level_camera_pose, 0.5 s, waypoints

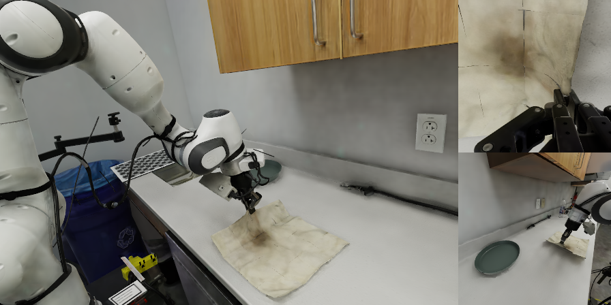R -8 446 726, 13 97 20, -59 -8 80, 9. Camera 525, -6 32 95, 99 17 0
R498611431513597520441492580009

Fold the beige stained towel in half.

R509588416499592538443468575000
